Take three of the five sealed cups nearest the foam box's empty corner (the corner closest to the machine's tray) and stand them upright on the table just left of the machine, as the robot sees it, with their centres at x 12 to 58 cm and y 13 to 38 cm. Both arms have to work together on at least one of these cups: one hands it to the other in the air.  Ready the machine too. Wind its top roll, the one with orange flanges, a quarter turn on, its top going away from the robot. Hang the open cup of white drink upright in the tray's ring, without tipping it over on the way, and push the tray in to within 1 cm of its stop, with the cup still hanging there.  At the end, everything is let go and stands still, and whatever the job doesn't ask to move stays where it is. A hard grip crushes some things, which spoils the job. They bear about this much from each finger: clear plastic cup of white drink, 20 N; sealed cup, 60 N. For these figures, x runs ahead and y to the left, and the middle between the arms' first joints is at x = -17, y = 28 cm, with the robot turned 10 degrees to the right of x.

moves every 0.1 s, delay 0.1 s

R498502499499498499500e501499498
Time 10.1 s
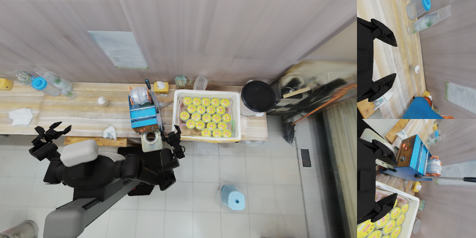C577 R478769297465558573590500543092e470780200 L254803311527556578595497469093e289793204

R492509497497494497500e502496493
R483520493493488495500e504491486
R474529488490483494500e506485480
R466536482489478494500e507480475
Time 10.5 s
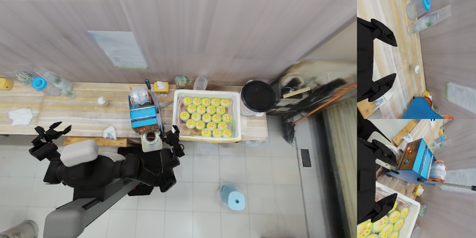C577 R475772295462563568586498551092e470778198 L254803311527556578595497469093e289793204

R460541474488474495500e508476472
R455543466487471497500e509472471
R451541458488470500500e510468473
R449536451489471504500e509465474
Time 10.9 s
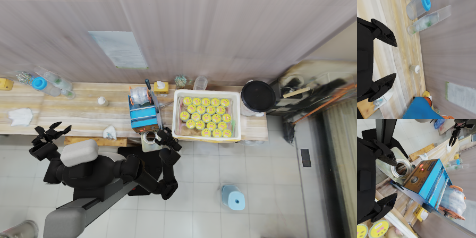C577 R456788284445575537558503582092e474768186 L254803311527556578595497469093e289793204

R450529446489473508500e509464477
R452521445490475510500e510464481
R456513447492479512500e508466485
R462507451493483512500e507469488
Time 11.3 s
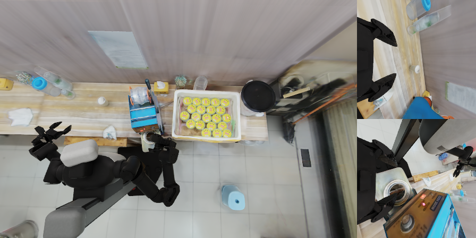C577 R438797267430571507526515595092e477756178 L254803311527556578595497469093e289793204

R470502458494487511500e505474491
R478499468495491509500e504481495
R487499481496496506500e503488497
R495500492498499502500e501495499
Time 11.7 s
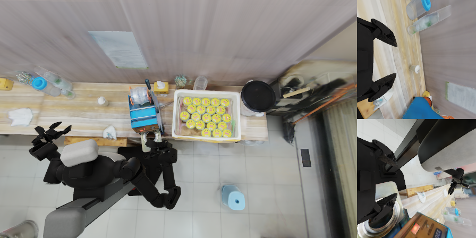C577 R424798250420559487503525597092e479746174 L254803311527556578595497469093e289793204

R499500498
hold
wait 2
R497501501501500501500e501501501
R489504507504500504500e501502502
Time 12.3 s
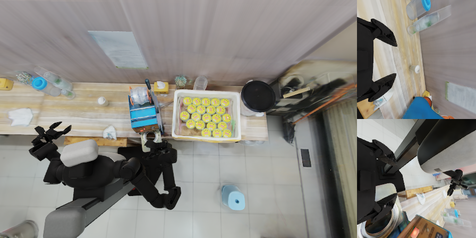C577 R423798249420558486502525597092e479745174 L254803311527556578595497469093e289793204

R478507513508501508500e503503504
R468506519511503512500e503504506
R460503520512505515500e504505506
R456499520512508518500e504506507
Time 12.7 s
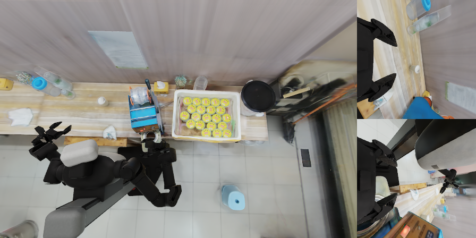C577 R414799256413549497503512599092e480746176 L254803311527556578595497469093e289793204

R455493519511510520500e504506507
R459487516508512521500e504506508
R466483513506513521500e504505507
R474483510504513519500e503504506
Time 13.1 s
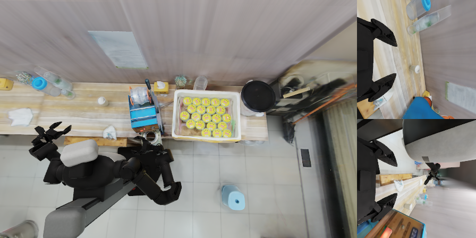C577 R397795265404522518518498598092e482748178 L254803311527556578595497469093e289793204

R482485506502511516500e502503505
R489488504501509512500e502502504
R495493502500506507500e501501502
R497498499499502503500e501500501
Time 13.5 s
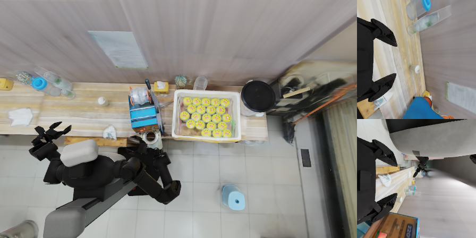C577 R391788268406501534534499594092e483749180 L254803311527556578595497469093e289793204

hold
hold
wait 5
L501502502e500500500
L503508508501500501500e501501501
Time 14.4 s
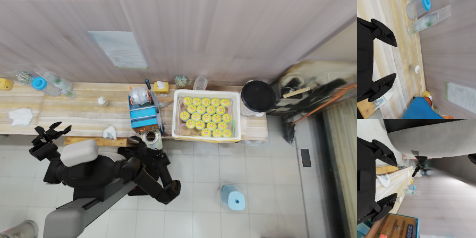C577 R390788268406500535535500594092e483749180 L254803311527556578595497469093e289793204

L507516517501501501500e503502502
L513525524501502501500e504502504
L518530531503502502500e506503505
L524535536504502501500e508504506
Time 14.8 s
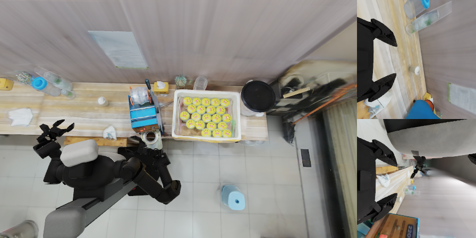C577 R390788268406500535535500594092e483749180 L256808317526555579595500469093e289793204

L531538539504502500500e508504507
L537538542505501500500e509504507
L542538541507500499500e510504506
L547538538507498498500e511504506
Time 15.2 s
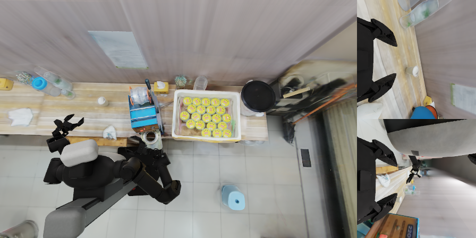C577 R390788268406500535535500594092e483749180 L267823336525549584595506469093e293795207

L548537533506497497500e511504506
L549533529507496496500e511503506
L546531523506495496500e511503505
L543530516504494496500e511503505
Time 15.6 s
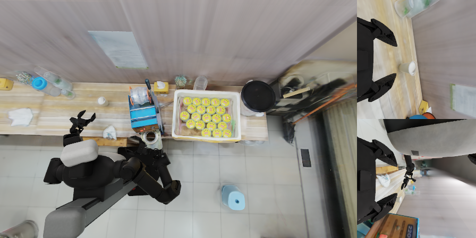C577 R390788268406500535535500594092e483749180 L284836349520538590597506476093e297796209

L538525512504494495500e510502504
L533521507503494496500e508502503
L526519503502495497500e506501502
L520513501501496497500e505501502
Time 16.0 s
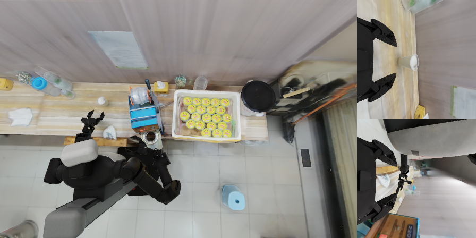C577 R390788268406500535535500594092e483749180 L296845353512532594599502486093e300797210

L512509500500498498500e504501501
L506503501e502500501
L502500501
hold
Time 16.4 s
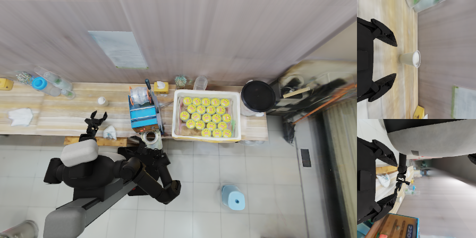C577 R390788268406500535535500594092e483749180 L300848353511532594599500489093e302797211

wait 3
L502502515
L502504529
L502503536
L502503533e486496535
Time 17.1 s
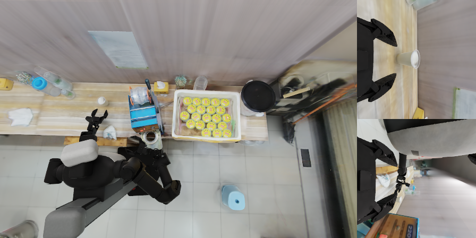C577 R390788268406500535535500594092e483749180 L301849360511531594599500489093e301797218

L502503522e482495524
L501504517500501502493
L501505516500500501493
L501502517500500500494
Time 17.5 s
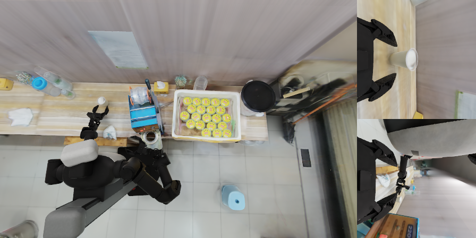C577 R390788268406500535535500594092e483749180 L301850369510531594599500489090e298796228

L502501514e491495517
L501501511e489495514
L500503508
L500502506
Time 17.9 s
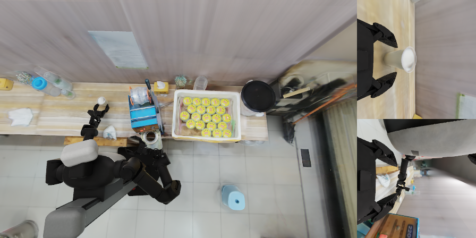C577 R390788268406500535535500594092e483749180 L302851374510531595599500489086e296795234

L500501505
L501501505
L501501506e493496508
L501501506e492496508
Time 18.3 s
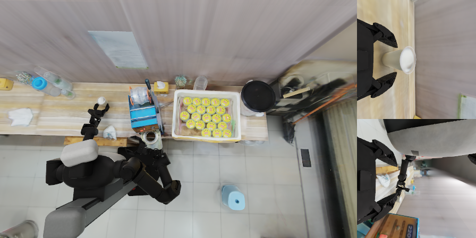C577 R390788268406500535535500594092e483749180 L302851377510531595599499489086e296794237

L500501504
hold
hold
hold
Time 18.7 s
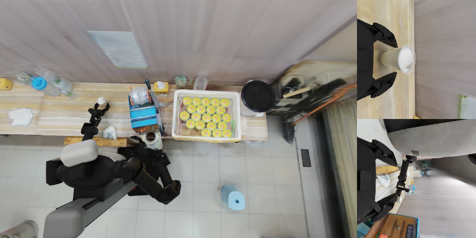C577 R390788268406500535535500594092e483749180 L302851378511531594599500489086e295793239

hold
L499500500500500500495
L499500500500500500495
L499500500500500500495
L500500500500500500494
L500500500500500500494
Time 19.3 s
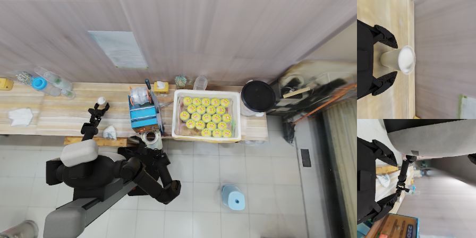C577 R390788268406500535535500594092e483749180 L302852378510531594599500489081e294793239

L500500500500500500494
L500500500500500500494
L500500500500500500494
L500500500500500500494
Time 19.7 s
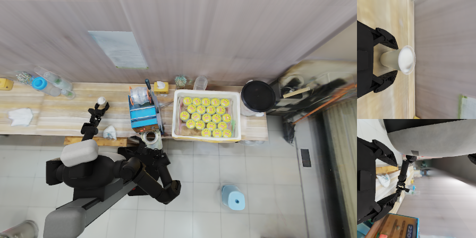C577 R390788268406500535535500594092e483749180 L302852378510531594599500489074e294793239

L500500500500500500494
L500500500500500500494
L500500500500500500494
L500500500500500500494
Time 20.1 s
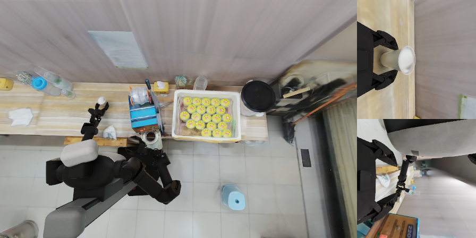C577 R390788268406500535535500594092e483749180 L302851378510531594599500489068e294793239

L500500500500500500495
L500500500500500500495
L500500500500500500507
hold
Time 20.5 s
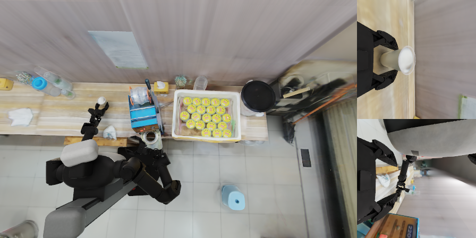C577 R390788268406500535535500594092e483749180 L302851378510531594599500489068e294793239

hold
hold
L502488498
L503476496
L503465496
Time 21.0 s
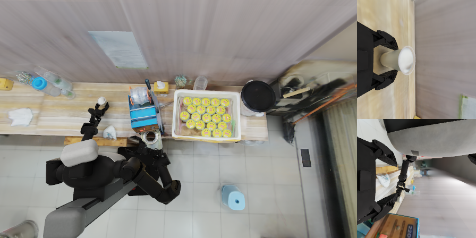C577 R390788268406500535535500594092e483749180 L302850377510533594599500489068e293793237

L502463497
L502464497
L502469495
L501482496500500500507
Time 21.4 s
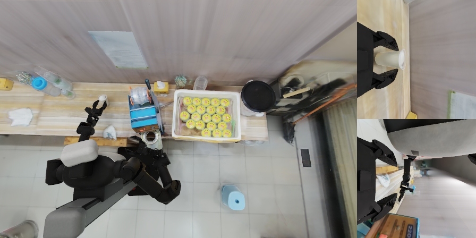C577 R390788268406500535535500594092e483749180 L304836376511531594599500489065e289793232

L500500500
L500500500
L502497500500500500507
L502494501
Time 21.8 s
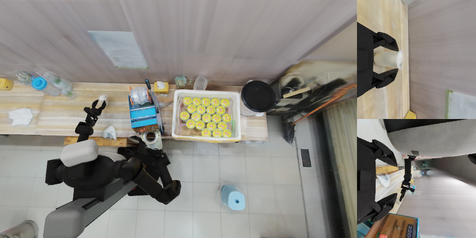C577 R390788268406500535535500594092e483749180 L304834376511531594599500489063e288793230

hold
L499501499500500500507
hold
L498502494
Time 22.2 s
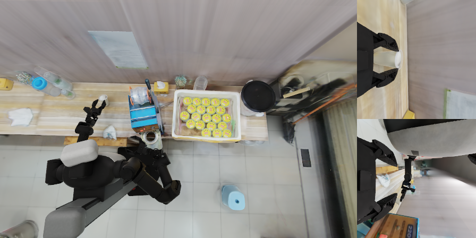C577 R390788268406500535535500594092e483749180 L304833376511531595599500489061e288793230

L497502489500500500507
L496503485
L495502485
L496502490500500500507
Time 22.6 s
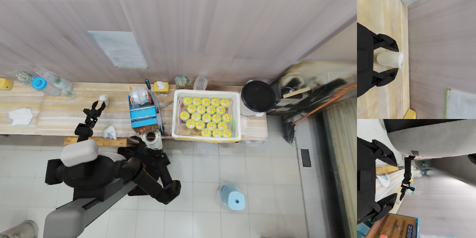C577 R390788268406500535535500594092e483749180 L304833372511531595599500489058e287793227

L497502492
L498501492
L498503492500500500507
L498502494
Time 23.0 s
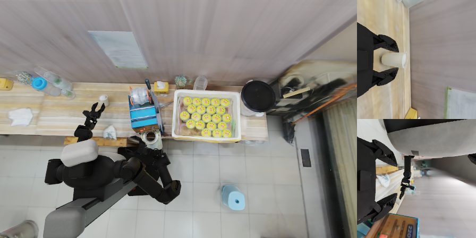C577 R390788268406500535535500594092e483749180 L303835368511531594599500488055e286793223

L498501495
L498501495
L498501496
L498501496
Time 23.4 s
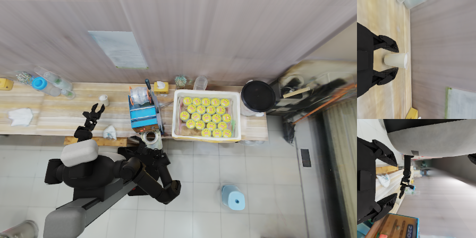C577 R390788268406500535535500594092e483749180 L302836366511531594599500489054e286793221

L499501496
L499500497
hold
hold
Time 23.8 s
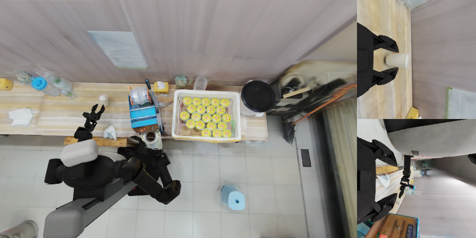C577 R390788268406500535535500594092e483749180 L302836365511531594599500489054e285793220

hold
hold
L500506501493502501534
L500512503485504503534
L499508507483505505527
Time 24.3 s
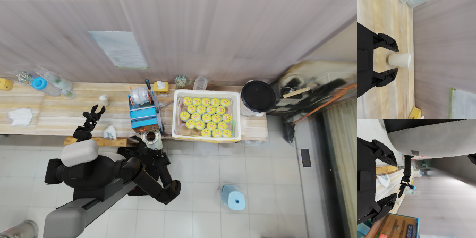C577 R390788268406500535535500594092e483749180 L301840364512539591599500487068e284792222

L501506508484505504511
L502509508484505504500
L502511509483505504500
L503511518489503503500
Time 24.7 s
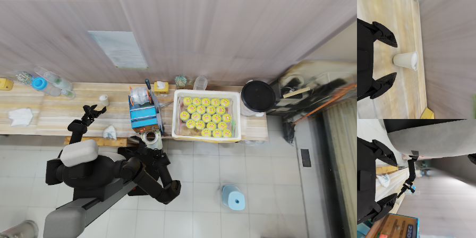C577 R390788268406500535535500594092e483749180 L301844365515558580598501481088e280789232

L504510524496501502500
L507512518
L507509514
L505506514
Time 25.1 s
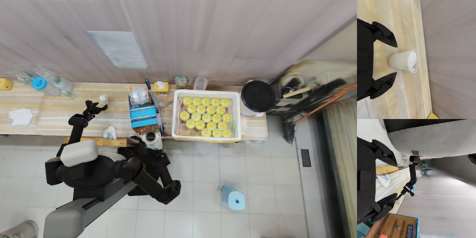C577 R390788268406500535535500594092e483749180 L302849372515567573598502478088e282786244

L505505513
L505504510
L505503508
L504503507
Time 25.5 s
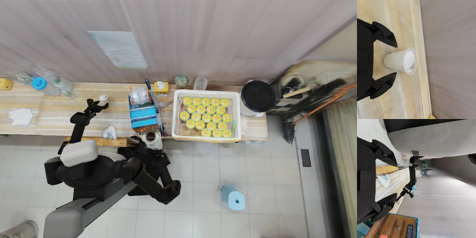C577 R390788268406500535535500594092e483749180 L303851377515567573598502479088e285785249

L504502506
L503502505
L504501505
L504502505
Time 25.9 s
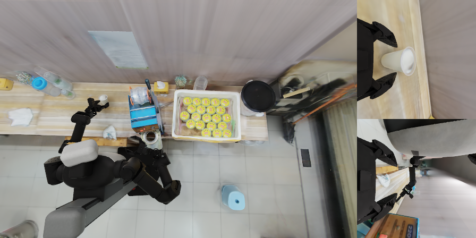C577 R390788268406500535535500594092e483749180 L303852379515567573598502479088e286785252

L504501505
L503501503
L502500501
L502500500
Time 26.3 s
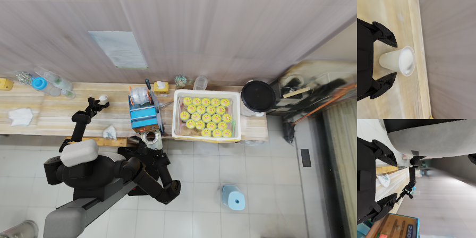C577 R390788268406500535535500594092e483749180 L304853380515567573598502479088e287784253

L502500500
L502500500
L502500500
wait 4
L501500500500500500495
L502500500500500500495
L501500500500500500495
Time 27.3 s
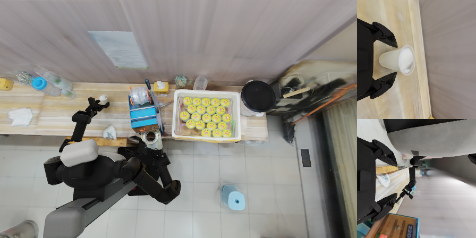C577 R390788268406500535535500594092e483749180 L305853380515567573598502478086e287784253

L500500500500500500491
L500500500500500500491
L499500500500500500491
L499500500500500500491
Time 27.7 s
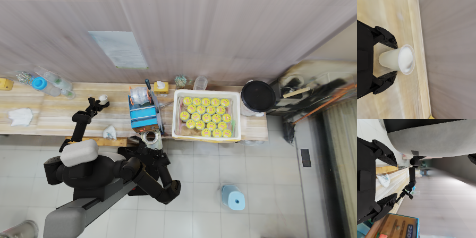C577 R390788268406500535535500594092e483749180 L305852380515567573598502478077e287784253

L500500500500500500491
L500500500500500500491
L499500500500500500491
L500500500500500500491
